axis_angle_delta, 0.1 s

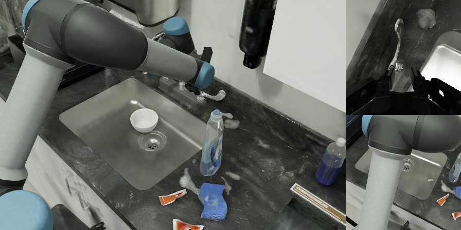R 753 181 113, 31 -11 -94, -85 -47 -23, 30. Camera -64 -488 903, 54 52 -66, 70 -71 0

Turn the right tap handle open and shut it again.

position: 2.1 -1.5 -0.3; rotation: 0.28 -0.13 -0.95 11.2; gripper: 3.0
